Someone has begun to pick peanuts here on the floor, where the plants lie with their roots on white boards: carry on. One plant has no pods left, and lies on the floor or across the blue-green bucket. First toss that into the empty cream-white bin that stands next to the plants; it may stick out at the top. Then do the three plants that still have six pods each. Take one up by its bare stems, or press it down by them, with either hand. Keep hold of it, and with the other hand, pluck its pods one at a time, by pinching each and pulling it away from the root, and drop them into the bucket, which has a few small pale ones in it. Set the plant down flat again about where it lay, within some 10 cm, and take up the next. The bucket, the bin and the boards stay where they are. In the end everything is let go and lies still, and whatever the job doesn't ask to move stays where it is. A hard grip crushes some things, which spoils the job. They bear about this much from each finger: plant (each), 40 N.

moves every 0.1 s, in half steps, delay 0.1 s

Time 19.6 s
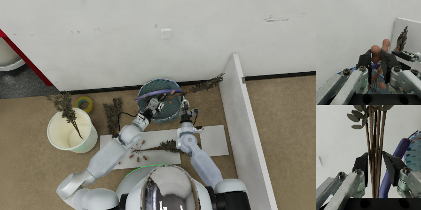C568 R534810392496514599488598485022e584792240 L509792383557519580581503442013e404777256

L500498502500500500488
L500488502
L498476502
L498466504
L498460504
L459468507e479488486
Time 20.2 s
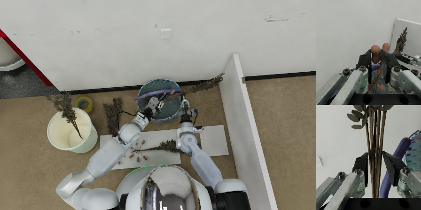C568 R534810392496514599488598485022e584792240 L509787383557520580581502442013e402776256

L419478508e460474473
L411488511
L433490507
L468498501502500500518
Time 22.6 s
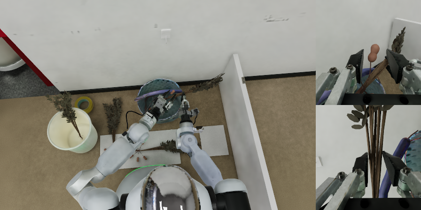C568 R534810392496514599488598485022e584792240 L520793388556519580582503442035e413782260

L503504508502500500465
L498506502500500502476
L500504500500500502486
L500504500500500502486
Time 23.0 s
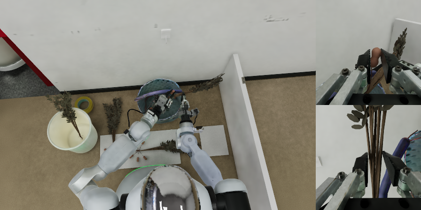C568 R534810392496514599488598485022e584792240 L520794389556518580582503442015e415783262

L500502500500500502486
L506494504
L513486509
L517480511e519508510
R494498500 L519474512e521508510
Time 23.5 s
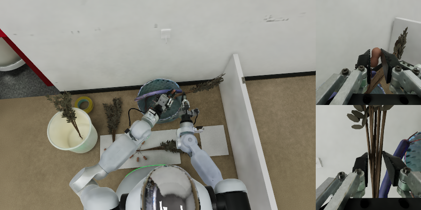C568 R534811392496514599488598485022e584792240 L523792390556519580581504442015e414782262

L462484493
L406490475
L362502465
R504496502 L357510459
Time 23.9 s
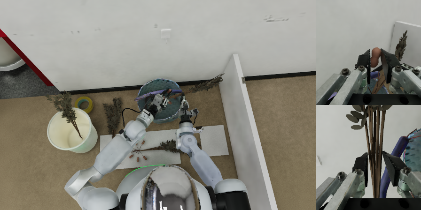C568 R533811392495515599488598485022e584792240 L512789387557518580581503442015e409780258

R504498500 L378542472
L401570488
L436588501e496500472
L459582509e513514487
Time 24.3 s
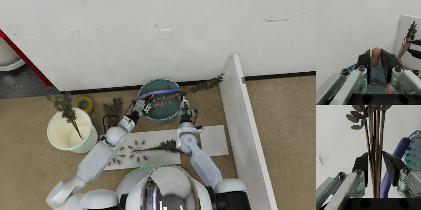C568 R534810392496514599488598485022e584792240 L491798382557518580581504441015e397773248

L485546507498498498516
L492524503498498500516
L498508502500500500513
L500504500500500500505
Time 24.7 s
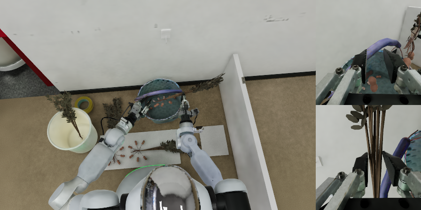C568 R534810392496514599488598485022e584792240 L487806384556519580582503442027e399775246

hold
hold
hold
hold
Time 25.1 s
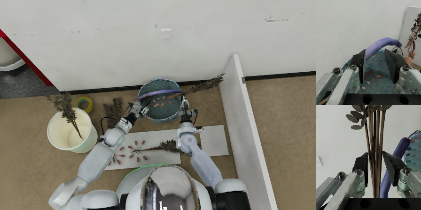C568 R534810392496514599488598485022e584792240 L487807384556519581582503442029e398775246

L494504477500502500507
L487508455500502500507
L505514436500500500505
L530514430
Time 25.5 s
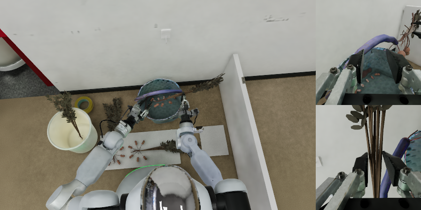C568 R534810392496514599488598485022e584792240 L486808378556519580581504442035e397774243

L553516458
L557516492
L544508522
L530506532
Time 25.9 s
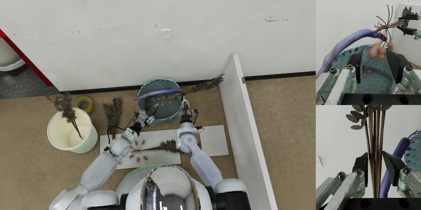C568 R534810392496514599488598485022e584792240 L495811372557519580581503442035e400776240

L510504523500500500465
L503500508500500500465
L498502502500500500475
L500500502500500500485
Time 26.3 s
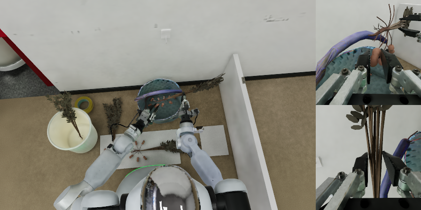C568 R534810392496514599488598485022e584792240 L498811375557519580581503442016e403778243

L500500502500500500485
L500500502500500500485
L490502497
L481506492
L473510490
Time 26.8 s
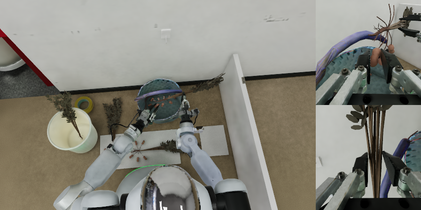C568 R534810392496514599488598485022e584792240 L497812375557518580581503441016e402778242

L469510490
L478508522
L485506557
L492502550500498500516
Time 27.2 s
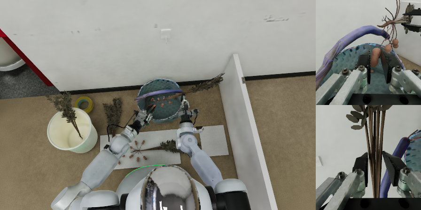C568 R534810392496514599488598485022e584792240 L493814377557519580581503441015e401777242

L494502522500498500516e513510507
L498506500500500500513e508506495
L498504500500500500505
hold
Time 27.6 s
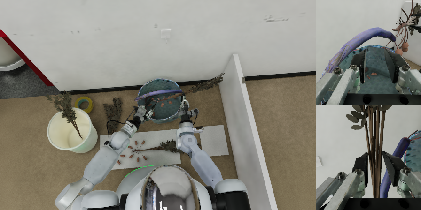C568 R534810392496514599488598485022e584792240 L493814381557519580581503442029e403779245

hold
hold
hold
L517506483500500500507
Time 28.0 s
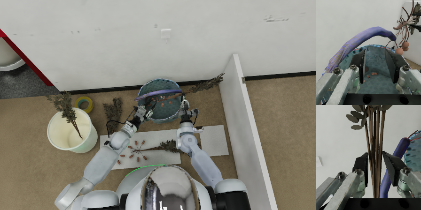C568 R534810392496514599488598485022e584792240 L493814381557519580581503442029e404779245

L535514467500500500507
L557522466500500498505
L564524477
L552520502
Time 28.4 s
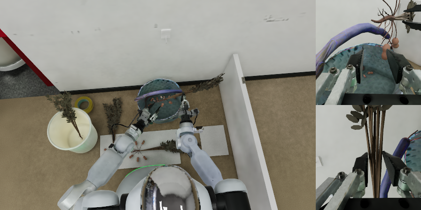C568 R534810392496514599488598485022e584792240 L501817377556518581582503442035e407782244

L534516523
L514504523500500500465
L505500508500500500465
L500502500500500502476
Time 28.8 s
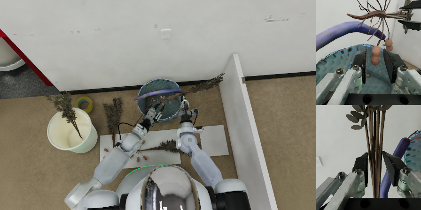C568 R534810392496514599488598485022e584792240 L506819380556518581582503442019e412784246

L500502500500500500488
L500502500500500500488
L500502500500500500488
L496512498
L492522495
L491530493
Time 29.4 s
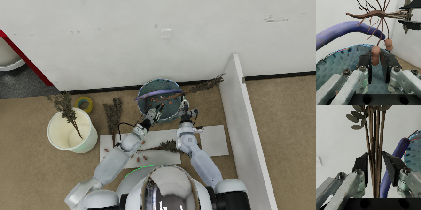C568 R534810392496514599488598485022e584792240 L506820379557518581581503442013e412784246

L489536491
L464514499
L437496511
L428488518
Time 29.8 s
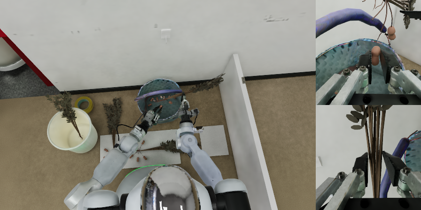C568 R534810392496514599488598485022e584792240 L501824379557519580581502442013e411783246

L443486516
L473496506500500500518
L488502505500500500518
L500502502500500500515
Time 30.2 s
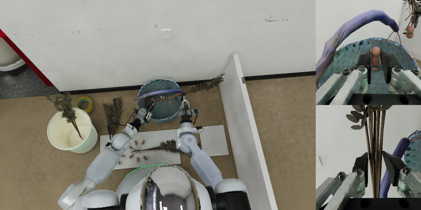C568 R534810392496514599488598485022e584792240 L492823381556519580581503442025e406781245

L500500502502500500505e506504494
hold
hold
hold
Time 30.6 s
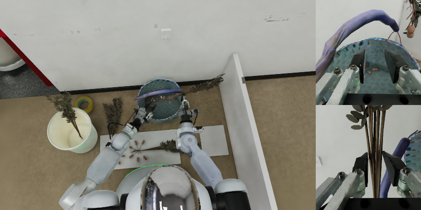C568 R534810392496514599488598485022e584792240 L492823381556519580581503442029e407781245

hold
L523496494500500500507
L547490490500500500507
L586482483498502498505
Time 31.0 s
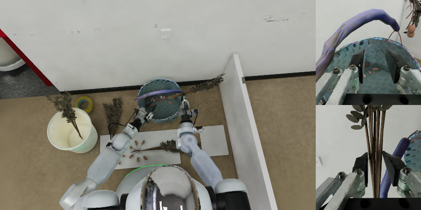C568 R534810392496514599488598485022e584792240 L495823381556519581582504443034e409783245

L608478480
L599482494
L579488512
L546498530
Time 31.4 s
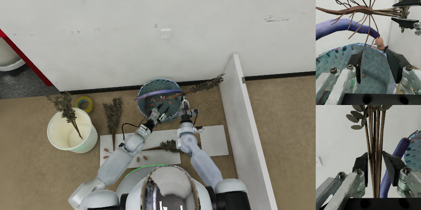C568 R534810392496514599488598485022e584792240 L512821379557519580581502442035e416786247

L532504533
L512506521500500502465
L505502508500500502465
L502500502500500500476
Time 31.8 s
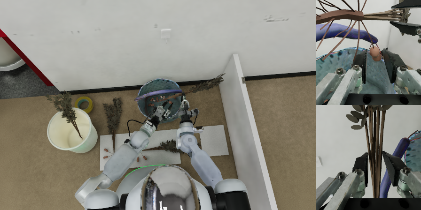C568 R534810392496514599488598485022e584792240 L517821384557519580581503442016e421788252

L502500502500500500485
L500500502500500500485
L500500500500500500485
L504508502
L510518503
L512526503
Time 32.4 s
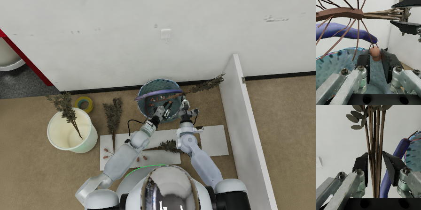C568 R534810392496514599488598485022e584792240 L518822384556519580581502442016e422788252

L514526501
L466508497
L419490490
L378480490
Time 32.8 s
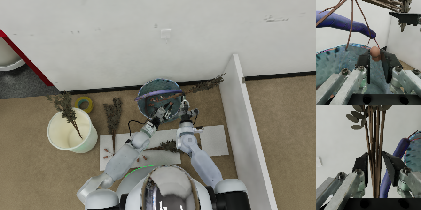C568 R534810392496514599488598485022e584792240 L516825383557519580581502441016e421788252

L379476486
L407478489502500500488
L433484491502500500488e468482471
L471496492500500500518e491496481
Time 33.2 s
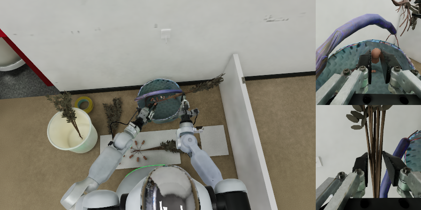C568 R534810392496514599488598485022e584792240 L494821381557519580581503441013e408782246

L488504497500498500518
L500504498500500500515
L500502498500500500505
hold
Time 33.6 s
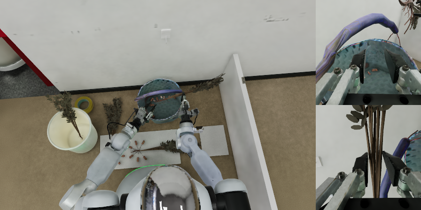C568 R534810392496514599488598485022e584792240 L492821381557519580581503442029e407782244

hold
hold
hold
hold
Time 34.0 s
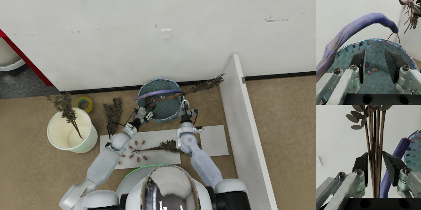C568 R534810392496514599488598485022e586791240 L492822381557519580581503442029e407782244

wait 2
R513512491497492490490
R523524482493484481490
R549542468487472467490
R561554459481462456490
R573562460482460450490 L495480486500500500507
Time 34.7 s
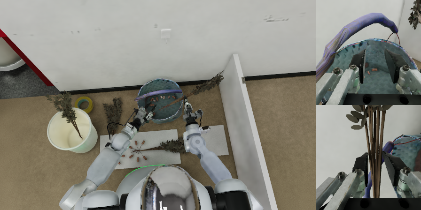C568 R538817387483523596507597477022e599786239 L492822381557519580581503442029e407781243

R567568461482460450490e606426508 L490462469500500500507
R565578465482462450490e583432517 L487448459500500500505
R569584469482462452490 L488444453
R568588471480462450490 L488440451
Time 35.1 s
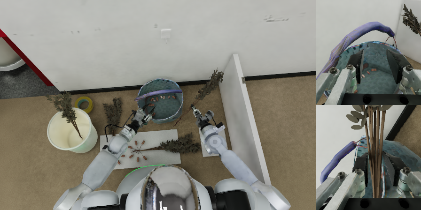C568 R550832379467544583546585473022e620771242 L490814375556520580582503442035e402778238

R568586475482462450490 L490440451
R564588479482460452490 L491446455
R566594481482460452490 L493454461
R565594485482462452490e502494550 L496476478
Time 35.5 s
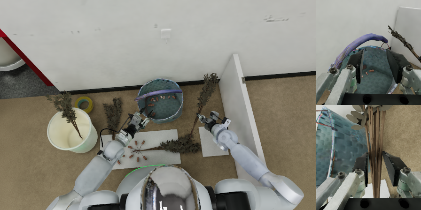C568 R563853372464570562582555485022e629762253 L487802365556519580582503442035e395771231

R563596487480462452490e492504554 L499492492
R559598491482462454490
R557598492481462456490
R553606492481466456490
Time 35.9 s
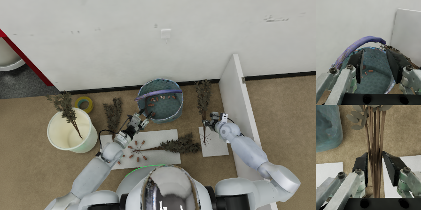C568 R574874367476588541597524507022e626763264 L487801364556519580581503442035e394770230

R550612496485470457490
R534606499492484469490
R524598502500498480490e453528542
R516576501501502490490e465518533
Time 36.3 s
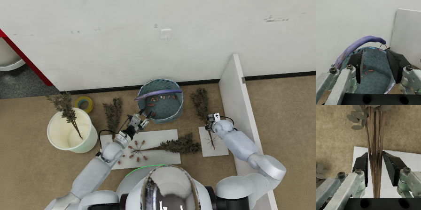C568 R581893367490594534598503519022e619768274 L487801364556519580582503442035e394770230

R512556499
R510528503500500498521
R508512503500500498521
R506504504500500498517
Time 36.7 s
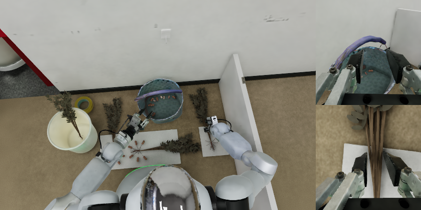C568 R582902367493594533598500519036e614771278 L487801364556519580582503442035e394770230

R504502502500502500505
hold
R504500500
R504500500
R504500500
R504502500
hold
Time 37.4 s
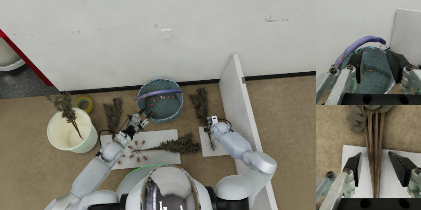C568 R583902367494594533598500518040e614771278 L487801364556519580582503442035e394770230

hold
hold
hold
R498472496
R501446490
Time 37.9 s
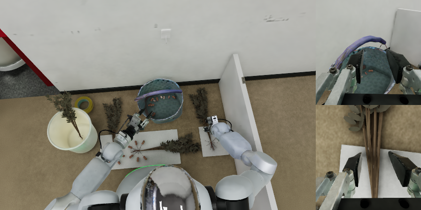C568 R582901366494594533598500518040e616769277 L487801364556519580582503442035e394770230

R485418481502492500509
R466406471504484502509
R419434462505468508506
R389466457507458509500e522470506
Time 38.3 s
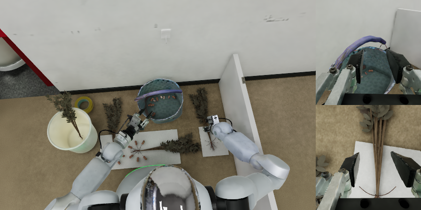C568 R576885363488593535596501529049e623763274 L487801364556519580582503442035e394770230

R372490448507450511500e507484519
R370494450507444511500
R377494454509442509500
R373490456513440511500
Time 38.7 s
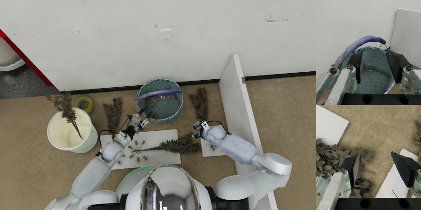C568 R550884353468589532578505563049e624761276 L487801364556519580582503442035e394770230

R375486454515440511500
R379486454515438509500
R377486454511438509500
R375486456509440507500
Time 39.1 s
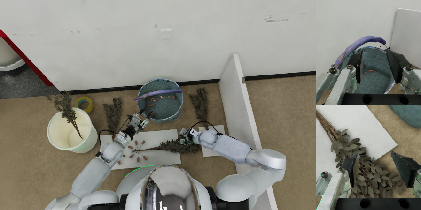C568 R527881344451583525547502588049e621762282 L487801364556519580582503442035e394770230

R377488458508444503500
R375488456504446500500e436526549
R381488461500452498500e430526549
R386490465500460496500
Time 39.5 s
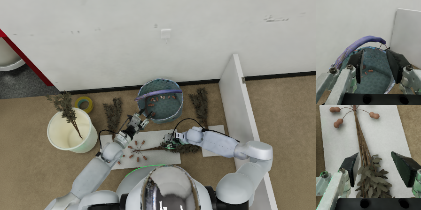C568 R499878333443582503504500600049e609765293 L487801364556519580582503442035e394770230

R418494477500470496500
R443498481500480496500
R480504496500490496500
R494502500
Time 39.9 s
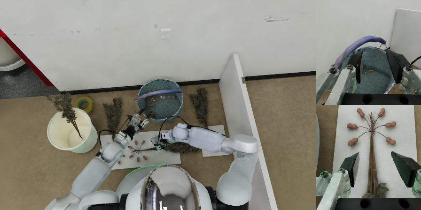C568 R486877329444583494489500599049e599768299 L487801364556519580582503442035e394770230

R506502504
R504500502
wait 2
R510524501503500488491
R516548501504500478491
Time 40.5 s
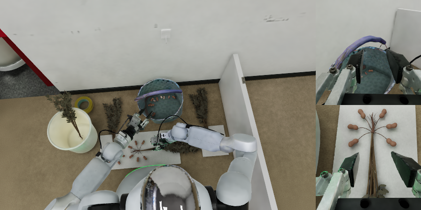C568 R487878329446584494488500599048e597768300 L487801364556519580582503442035e394770230

R512578499502500470493
R514600501503500464500
R502588500504500478500
R494570500503500492500
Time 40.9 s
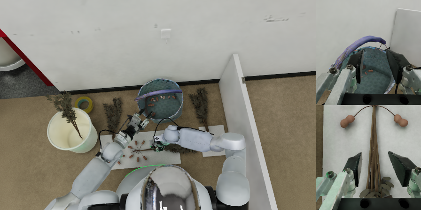C568 R488895330465593496488499599040e585772302 L487801364556519580582503442035e394770230

R502552498
R504534498
R502520500500500498493
R500514498500500498493
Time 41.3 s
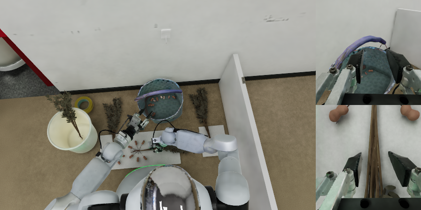C568 R489902330466594497488499599039e579775302 L487801364556519580582503442035e394770230

R498508496500500500462
R500504496500500500465
R502502498500500500478
R502502498500500500480
